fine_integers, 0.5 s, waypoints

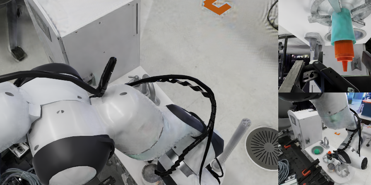R 582 -15 108, 11 82 -56, -99 14 1, 72. Camera 290 -349 1124, 29 43 -86, 83 -56 0
58188,-1491,10793,-14976,17293,7985,7221

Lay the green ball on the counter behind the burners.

57310,-495,19096,-13617,21412,6259,7924
